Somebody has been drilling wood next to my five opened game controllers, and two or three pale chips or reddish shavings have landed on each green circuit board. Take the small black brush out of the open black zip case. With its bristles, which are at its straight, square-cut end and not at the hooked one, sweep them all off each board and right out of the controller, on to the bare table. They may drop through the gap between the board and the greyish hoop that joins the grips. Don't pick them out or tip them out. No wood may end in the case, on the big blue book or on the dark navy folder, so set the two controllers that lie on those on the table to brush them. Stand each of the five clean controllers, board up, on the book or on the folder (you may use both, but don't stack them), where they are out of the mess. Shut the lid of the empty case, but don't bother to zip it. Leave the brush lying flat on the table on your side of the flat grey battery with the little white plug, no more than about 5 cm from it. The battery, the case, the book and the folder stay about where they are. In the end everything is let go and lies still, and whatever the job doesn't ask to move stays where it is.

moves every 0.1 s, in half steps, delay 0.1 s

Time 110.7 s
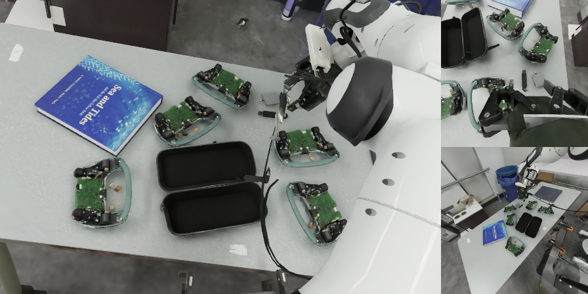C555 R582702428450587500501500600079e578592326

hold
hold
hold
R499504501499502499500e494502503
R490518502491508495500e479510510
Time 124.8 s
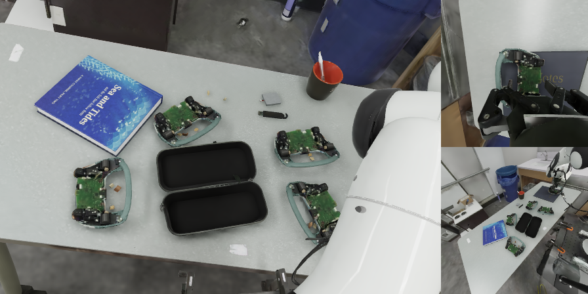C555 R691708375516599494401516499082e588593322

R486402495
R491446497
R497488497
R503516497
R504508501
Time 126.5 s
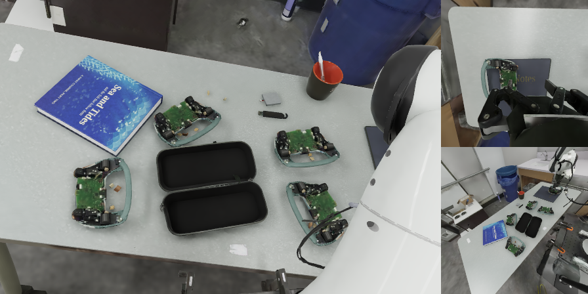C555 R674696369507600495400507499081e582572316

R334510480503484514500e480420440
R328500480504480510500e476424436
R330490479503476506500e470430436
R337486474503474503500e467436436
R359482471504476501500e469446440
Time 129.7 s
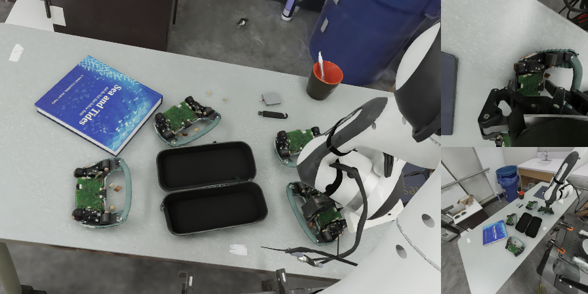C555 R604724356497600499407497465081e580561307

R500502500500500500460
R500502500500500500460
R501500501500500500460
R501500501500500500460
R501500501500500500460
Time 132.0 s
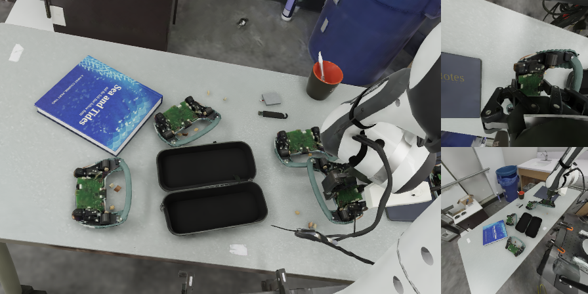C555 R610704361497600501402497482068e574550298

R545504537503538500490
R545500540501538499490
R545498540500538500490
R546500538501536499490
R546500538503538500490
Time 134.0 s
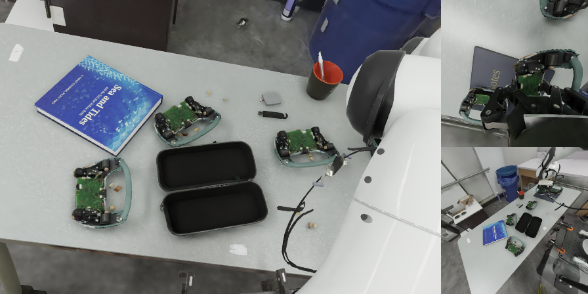C555 R657705399509599507467497595068e580580321

R551508540500538497490
R539528529500528497490
R526540516500518500490
R519540509500512500490
R514520508501508499490
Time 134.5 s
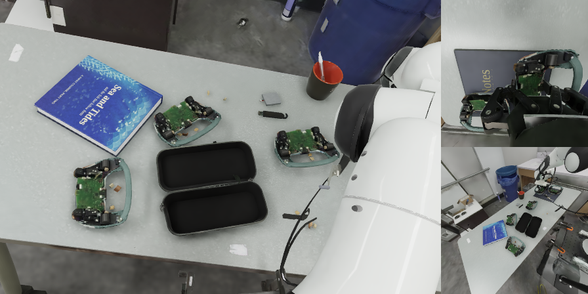C555 R667712407512599503496497600068e584597326

R506514506
R503516500
R504520498
R506518500
R504512501
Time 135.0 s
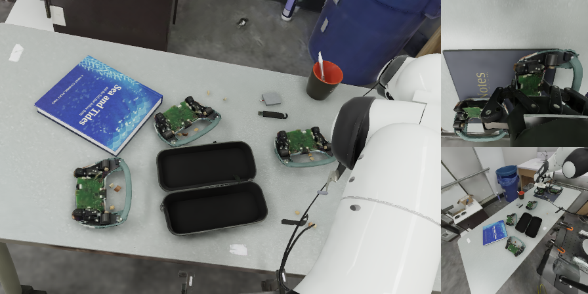C555 R668717408513599503498497600068e585603326

R504510501
R503512500
R504512498
R506506500
R506502500
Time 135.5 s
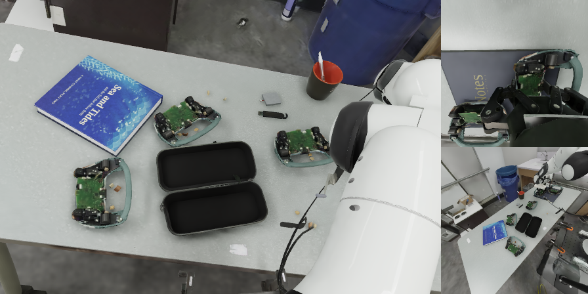C555 R668720408513599503498497600068e586605326

hold
hold
hold
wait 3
R501502499499500499514
R501502499499500499514
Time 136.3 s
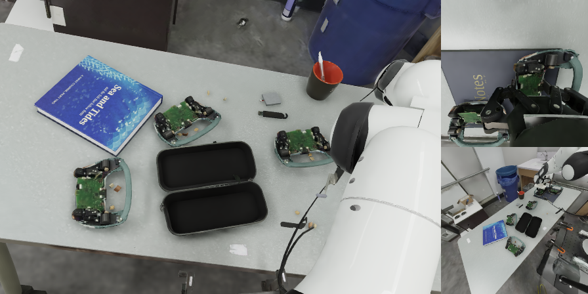C555 R668720408513599504498496600068e586606326

R501502499500500500514
R501500499500500500508
hold
R497498500
hold
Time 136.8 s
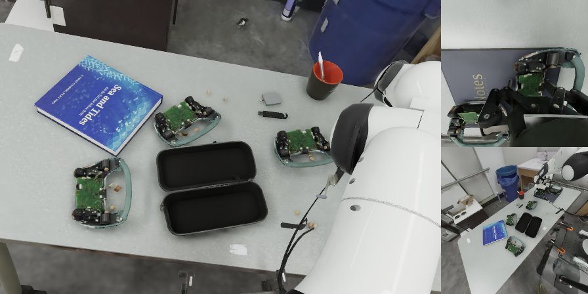C555 R668720408513599503498497600081e586605326

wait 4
R497480500
R494460500
R492428500
R490416496
R490412496
R490414496
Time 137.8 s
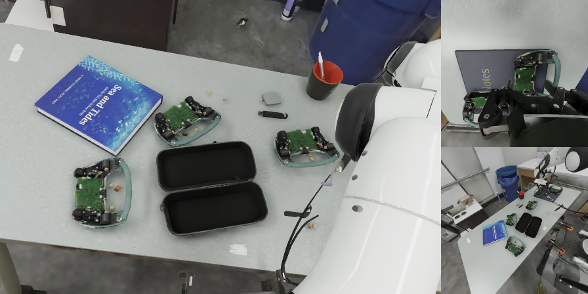C555 R667705408513599504498496600081e583595325

R494454497
R498490496
R504514496
R504506501
R503496503
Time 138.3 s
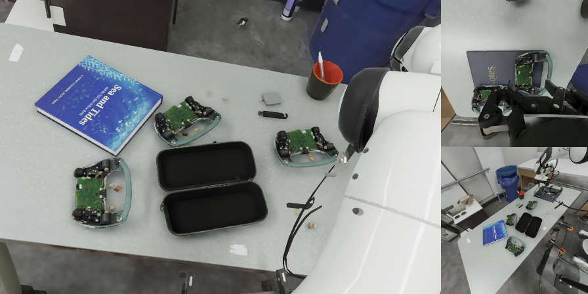C555 R665697408513599503498497600081e581588324

hold
hold
hold
R486504500499500501500e497496500
R445510500497498506500e490478496
R385518499496496510500e476450491
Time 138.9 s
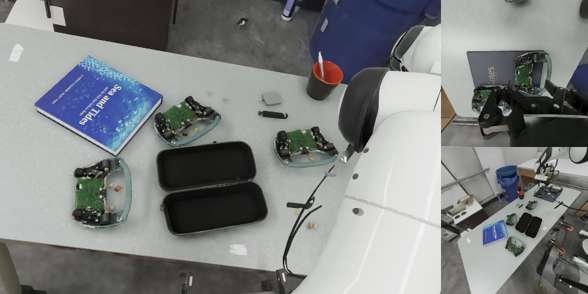C555 R663697408512599503498498600081e580587324

R333516498495490511500e463426481
R298510495493482510500e458416474
R283502490495478509500e460418467
R297494481496476507500e462424464
R338490476499478504500e470440468
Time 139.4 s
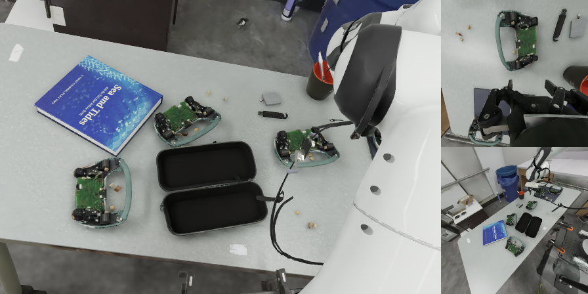C555 R615700407502600498483503599081e571571319

R406492483499486501500e484464479
R470496491e498486490
hold
hold
R496502502
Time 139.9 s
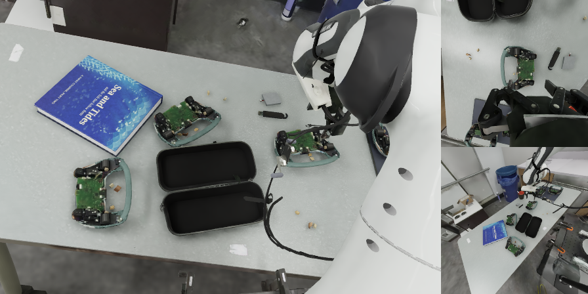C555 R599699405501600497475503597081e568564315

R496502502
hold
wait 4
R496518499
R490538499
R486562500
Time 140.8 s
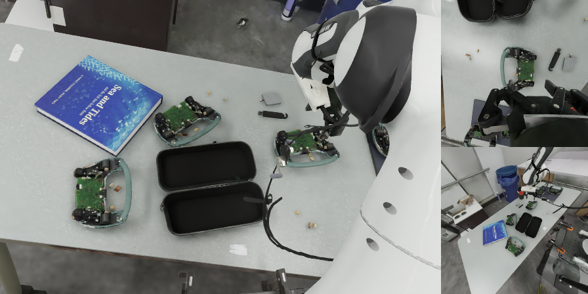C555 R598701404501600496475504597081e568565316

R486566500
R493546502
R497536503
R500532503
R500536503
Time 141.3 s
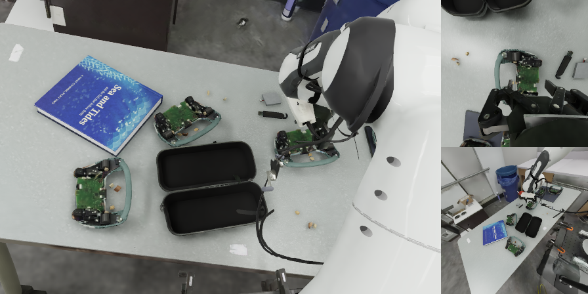C555 R595714404501600496475504597081e568572321

R500522503
R500512503
R499512501
R500518500
R500518503
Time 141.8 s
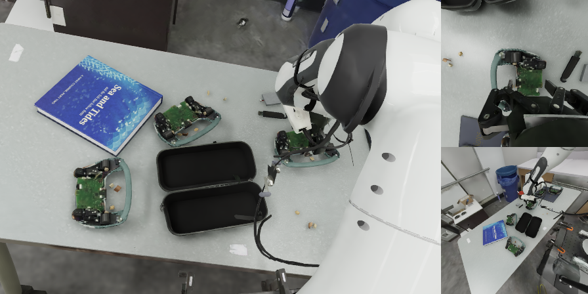C555 R595720404501600496475504597081e569576323

R500514503
R500514503
R499514501
R499508501
R500504503
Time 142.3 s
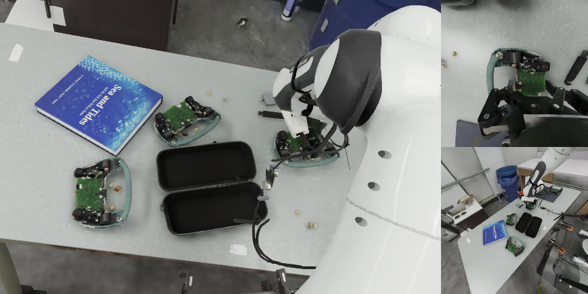C555 R595724404501600496475504597081e569578324

R500500503501500501460
R500502500501500501460
R500500500501500501460
R499500501500500500460
R497500500500500500460
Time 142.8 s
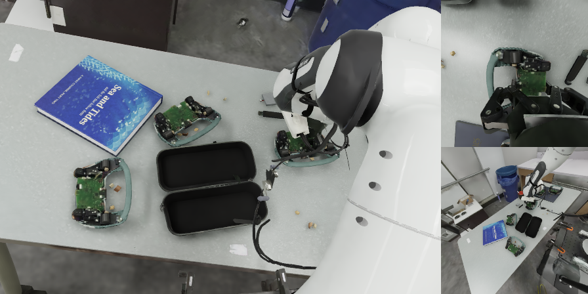C555 R595724404501600497475503597068e570579324

R497500500500500500460
hold
hold
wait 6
R501478499
R501456499
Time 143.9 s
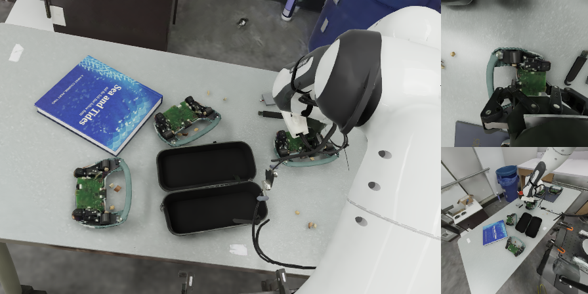C555 R595724404501600497475503597068e569578324

R501436499
R501434499
R501440499
R500442497
R511436491500492500490
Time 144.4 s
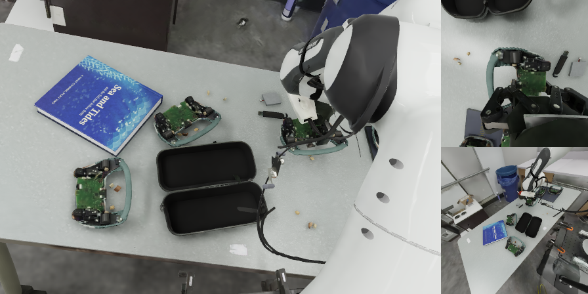C555 R595710405501600497475503597068e568570320

R521434487499486499490
R545456476496476499490
R559476470496468499490
R566496469499464499490
R563498469497462497490
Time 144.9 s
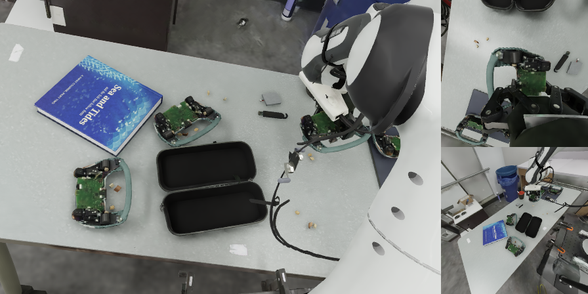C555 R605698400502600496456505589068e570562313

R557496469497464497490
R557496472497464497490
R562496470499464499490
R562496470497464497490
R562496470497462497490
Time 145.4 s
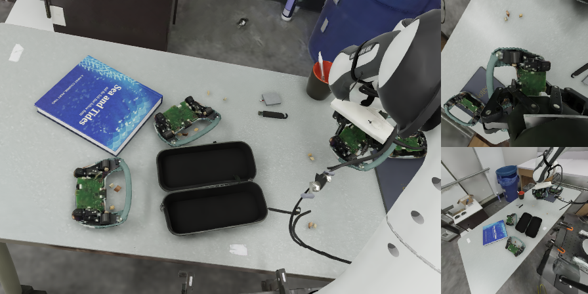C555 R619698392506600495430508571068e576561310

R562496470497462497490
R562496470499464499490
R562496470500464497490
R559496470500464497490
R559496470498464496490
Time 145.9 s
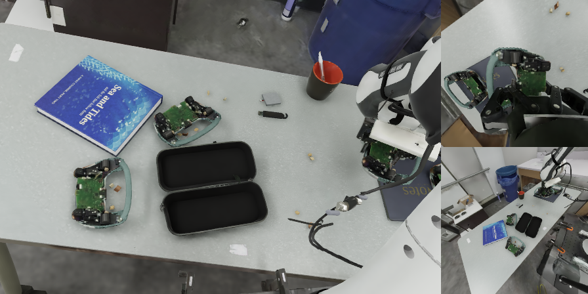C555 R635698385510599496410511543068e583561306

R562496470498464496490
R562496470498464496490
R559512470500464497490
R559524473500464497490
R535522486501480499490
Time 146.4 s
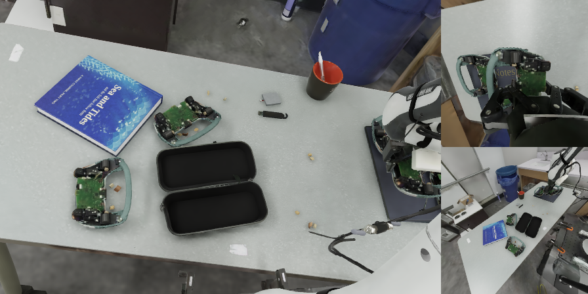C555 R652699376515599499401515507068e590562301

R517534497500492500490
R506546503499494499490
R510542501
R513538501
R506528503
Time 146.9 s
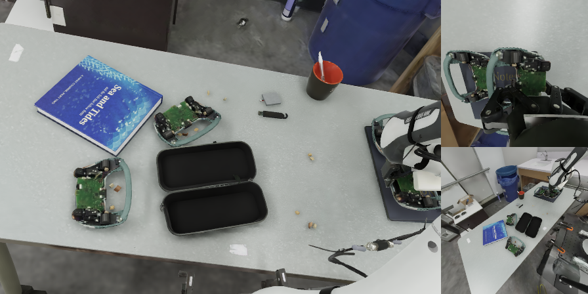C555 R656710374515599500401515499068e596568303

R503534503
R507524501
R508514500
R504510501
R504518501
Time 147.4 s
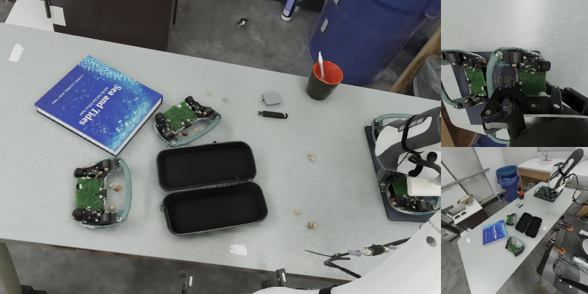C555 R656716374515599500401515499068e597572305

R506518503
R507514501
R504510501
R504512501
R506510503
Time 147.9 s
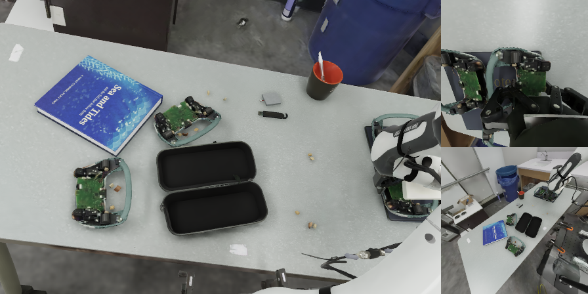C555 R656721374515599500401515499068e598575306

R506506503
R506500503
R504500501
R504500501
R504500501
R504500501
R504500501
hold
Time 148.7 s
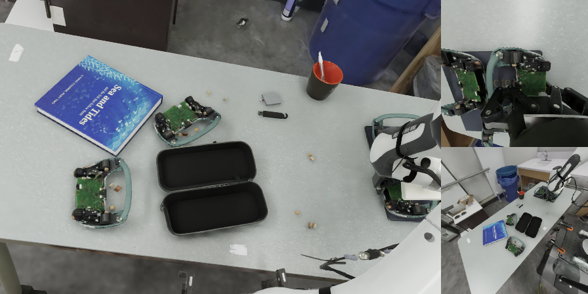C555 R656721374515599500401515499068e598576307

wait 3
R501502499
R501504499
R501504499500500500514
R501504499500500500514
R501504499500500500514
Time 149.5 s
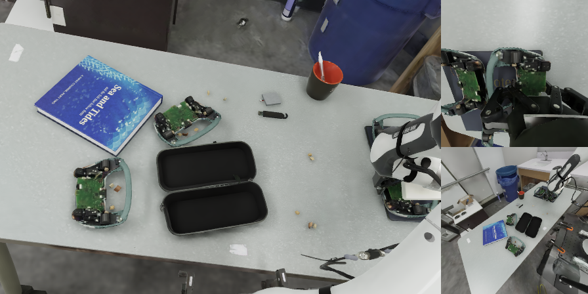C555 R656722374516599500401516499071e598576307

R499502501500500500508
R497498503
hold
hold
hold
